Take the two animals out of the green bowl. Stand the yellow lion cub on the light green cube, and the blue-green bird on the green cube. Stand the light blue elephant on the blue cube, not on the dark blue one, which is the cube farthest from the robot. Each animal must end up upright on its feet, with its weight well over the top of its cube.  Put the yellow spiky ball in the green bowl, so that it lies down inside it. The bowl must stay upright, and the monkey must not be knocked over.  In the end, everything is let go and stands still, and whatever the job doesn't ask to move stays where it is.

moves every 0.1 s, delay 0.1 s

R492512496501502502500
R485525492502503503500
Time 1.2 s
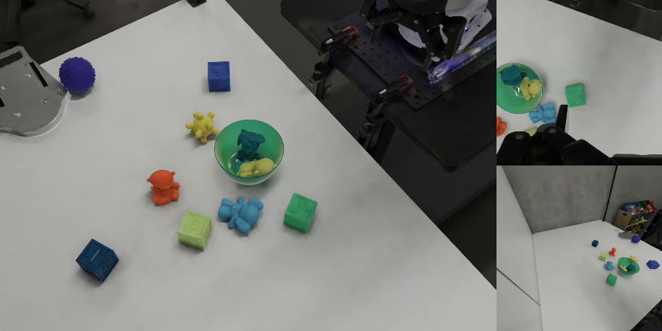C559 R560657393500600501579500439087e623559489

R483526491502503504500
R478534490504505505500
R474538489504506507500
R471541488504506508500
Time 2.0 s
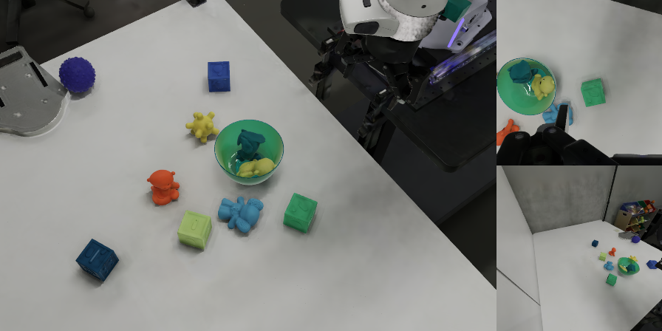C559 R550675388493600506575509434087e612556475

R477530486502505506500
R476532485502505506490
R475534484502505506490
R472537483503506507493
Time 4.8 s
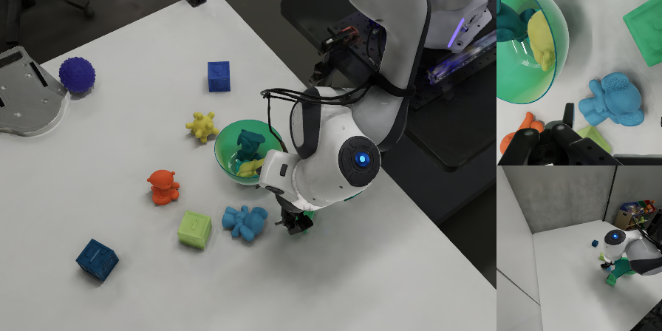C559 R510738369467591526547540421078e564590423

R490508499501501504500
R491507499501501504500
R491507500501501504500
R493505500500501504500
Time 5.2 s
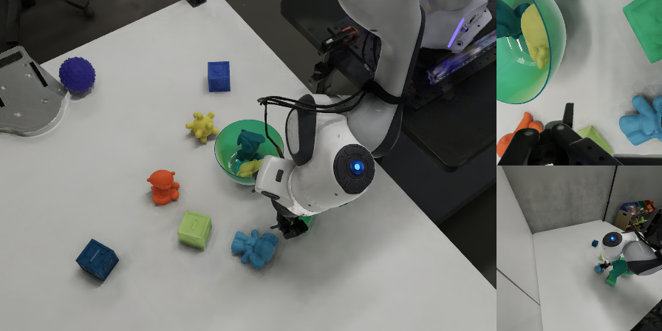C559 R509741368466590526546540421078e563593421

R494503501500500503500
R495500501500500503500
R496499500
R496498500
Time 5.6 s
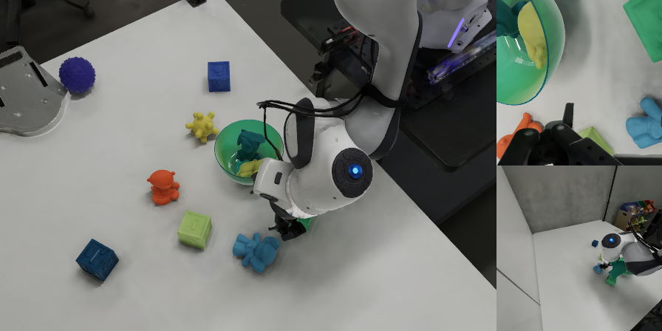C559 R508742368465590527545541421078e562594421

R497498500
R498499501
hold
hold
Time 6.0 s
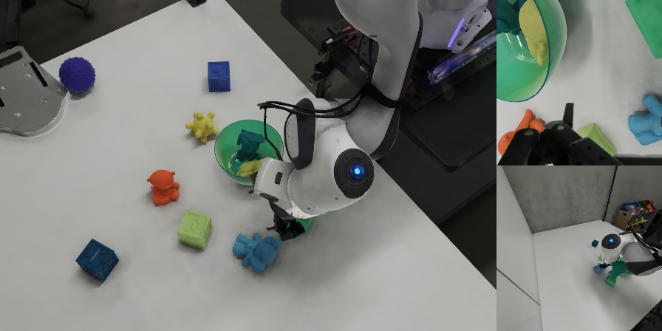C559 R507742368464589527544542421078e563594420

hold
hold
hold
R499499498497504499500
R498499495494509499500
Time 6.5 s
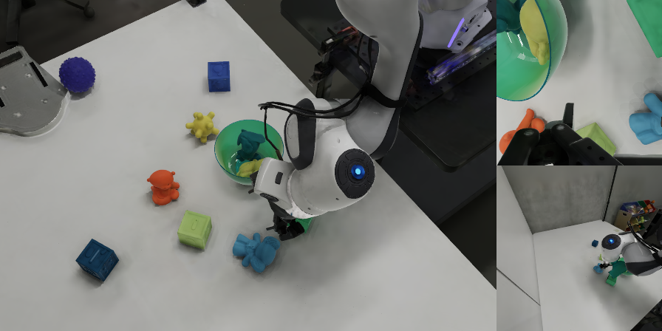C559 R507742368463589527544542421078e563594420

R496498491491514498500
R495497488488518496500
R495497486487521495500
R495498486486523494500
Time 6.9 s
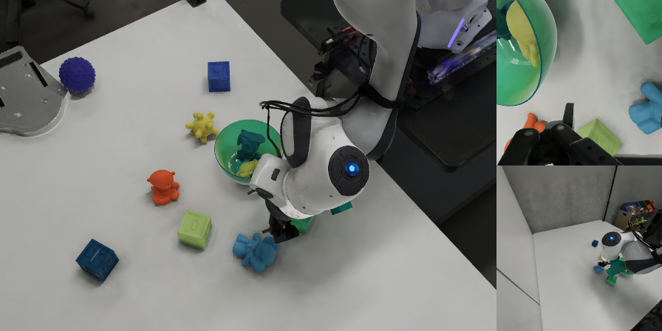C559 R505741366465591524533536413078e562594421

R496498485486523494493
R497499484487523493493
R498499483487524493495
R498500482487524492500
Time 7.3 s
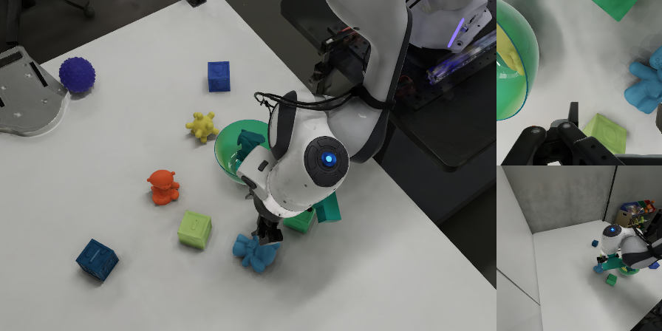C559 R503740363472594519514524404071e560594422

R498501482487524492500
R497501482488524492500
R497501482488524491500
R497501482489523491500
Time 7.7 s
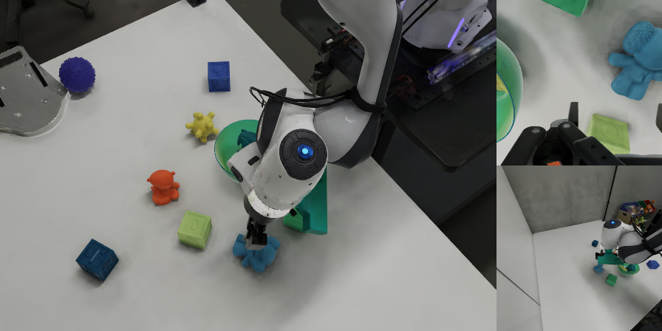C559 R501739359480597514492512401071e558595424

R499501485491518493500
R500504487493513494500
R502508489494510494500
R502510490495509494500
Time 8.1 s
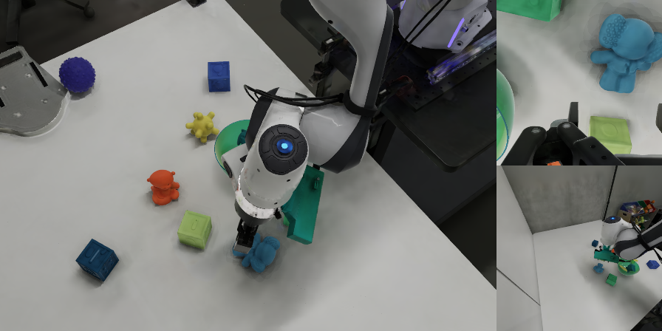C559 R499739357485598510476506403071e556597425

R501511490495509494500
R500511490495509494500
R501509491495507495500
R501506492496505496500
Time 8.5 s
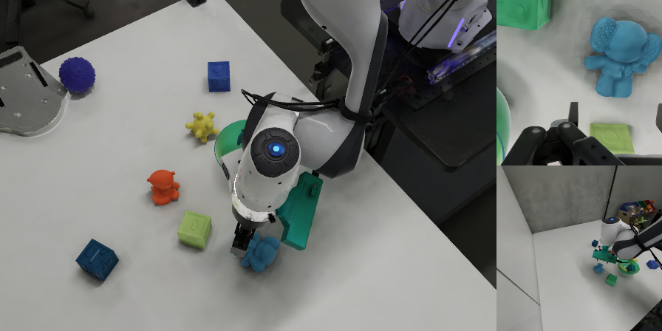C559 R499741355488599509470504405071e554599424

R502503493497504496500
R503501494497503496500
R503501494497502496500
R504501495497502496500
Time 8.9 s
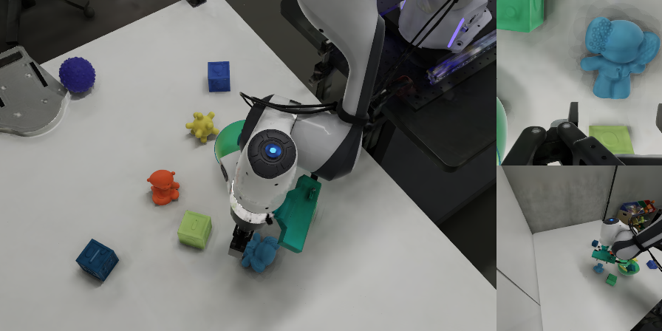C559 R499742355488599508468504405071e553600424

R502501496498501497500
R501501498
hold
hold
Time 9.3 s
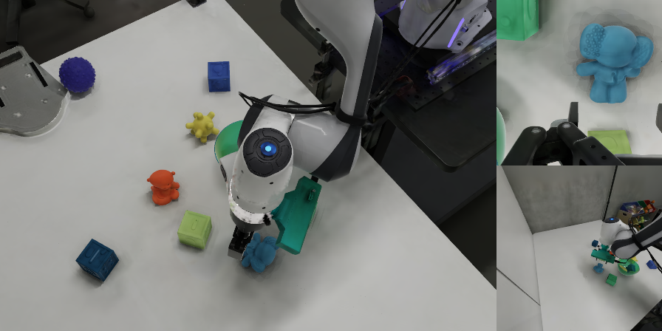C559 R499742354491599506465502406071e553600425

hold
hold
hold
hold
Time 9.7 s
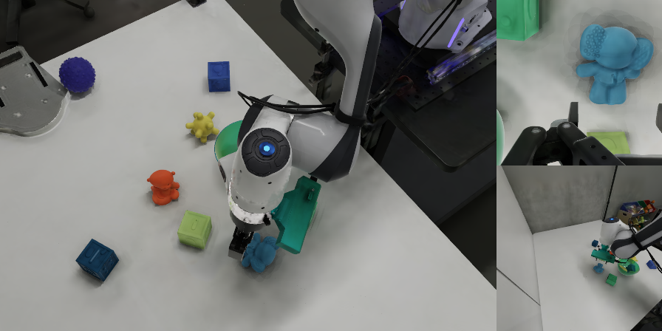C559 R499743354492599506466502406071e552601425

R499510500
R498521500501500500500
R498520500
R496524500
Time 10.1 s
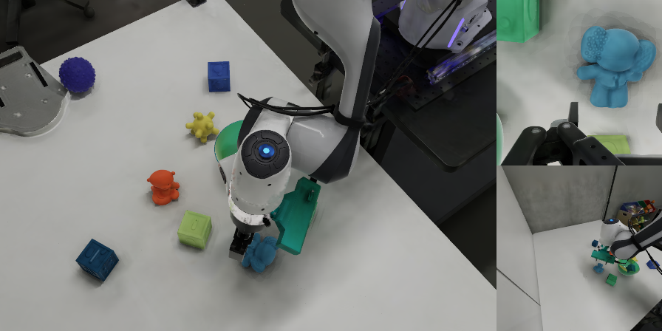C559 R500745354492600506466503406071e552602424

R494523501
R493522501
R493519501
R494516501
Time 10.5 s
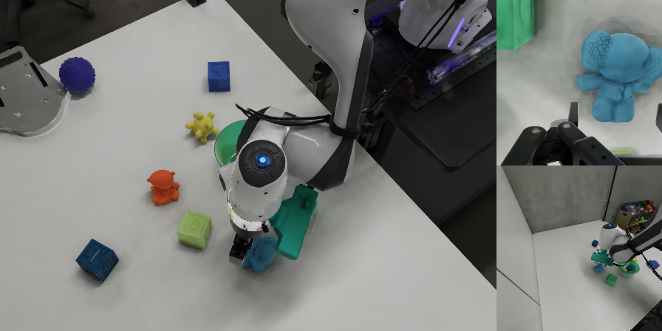C559 R500752354493600506466503406071e550607423

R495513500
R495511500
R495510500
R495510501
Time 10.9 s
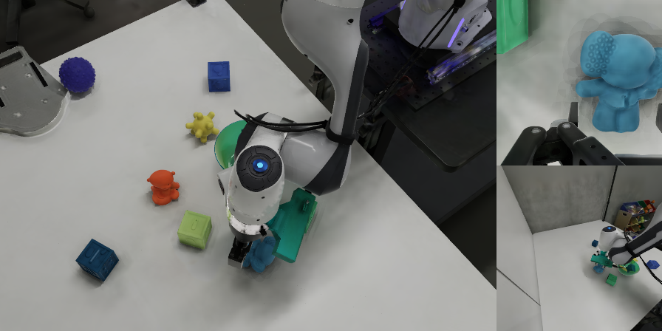C559 R499756354494600505466503406071e549610422

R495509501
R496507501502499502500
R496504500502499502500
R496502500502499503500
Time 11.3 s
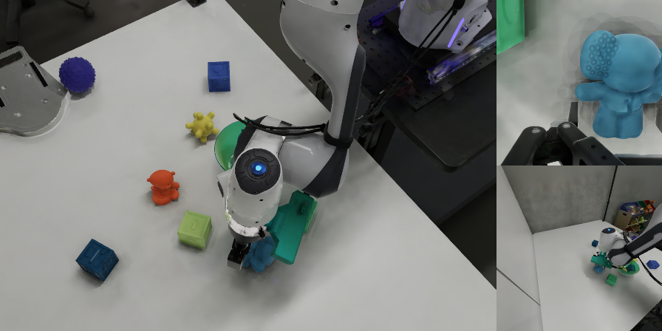C559 R499758354494600505466503406071e549612422

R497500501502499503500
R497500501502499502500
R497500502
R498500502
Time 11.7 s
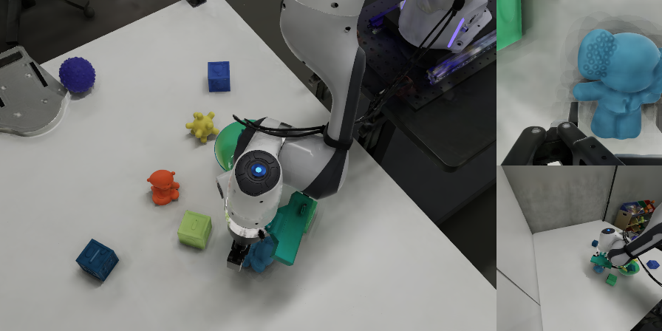C559 R498758354493600506466503406071e549613421

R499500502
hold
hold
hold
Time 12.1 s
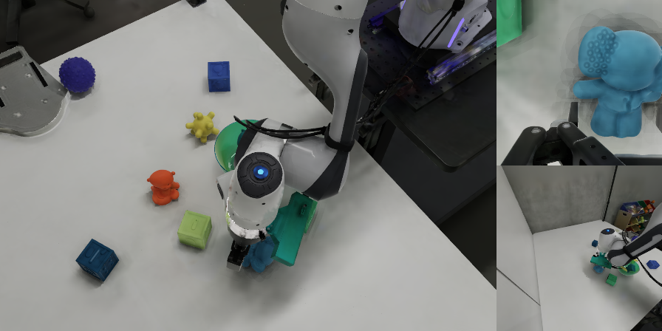C559 R498759354492599507467504406071e550613420

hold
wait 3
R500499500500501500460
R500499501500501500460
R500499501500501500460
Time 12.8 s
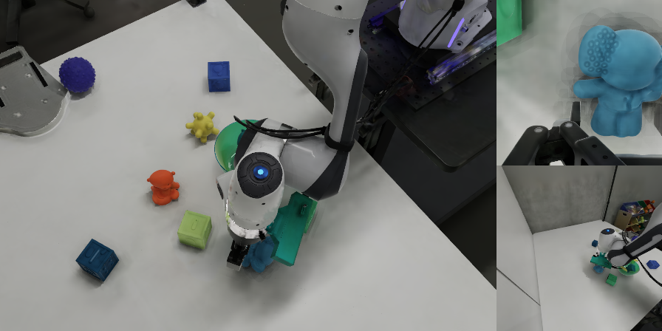C559 R498759354492599507467504406063e550613420

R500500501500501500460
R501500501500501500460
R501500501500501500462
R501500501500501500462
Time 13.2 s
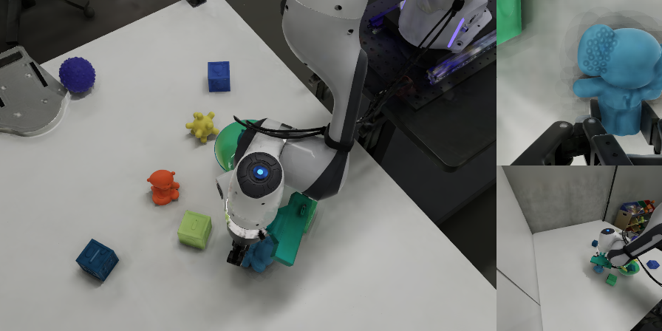C559 R498758354492599507467504406038e550613420

R501500501500500500462
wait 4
R501488501
R501476501
R500460506499501499490
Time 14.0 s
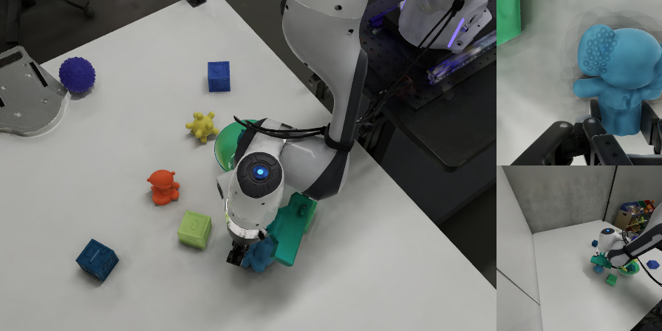C559 R498758354492599507466504406038e550612421

R500446512498501497490
R499440530493504492490
R499440547489505488490
R498444562485505485490
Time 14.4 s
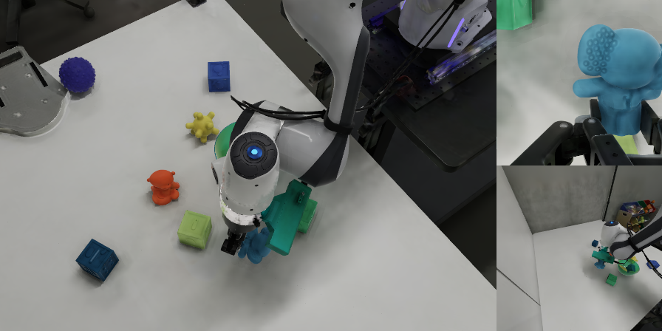C559 R496747357494600504463502407038e549603427

R496447569483505484490
R497456563482504485490
R499465555483504487490
R500472546484504489490
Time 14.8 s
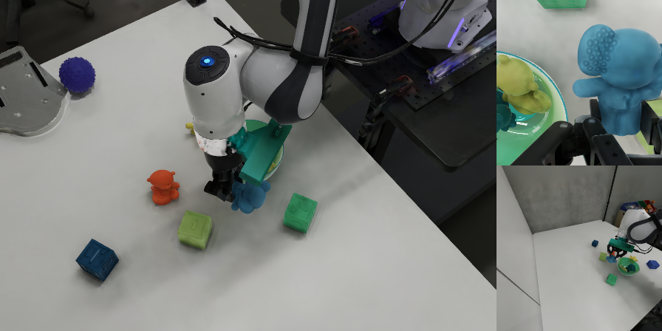C559 R493734377511599490455496411038e544591447

R500480542485504489490
R499485541486503489490
R497488540487503489490
R495489541487503489490
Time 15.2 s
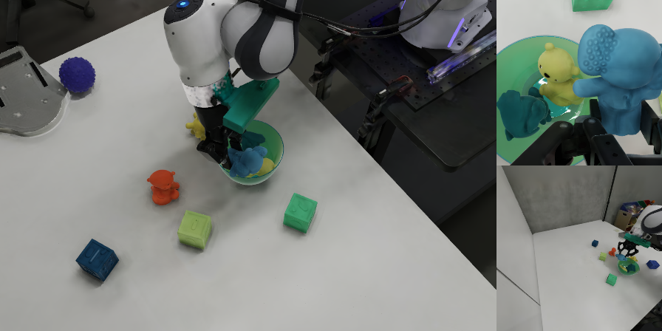C559 R493730391522595476449491415038e542587464

R493490541486504488490
R492492538486504488490
R490494538486504488490
R488495537485504488490
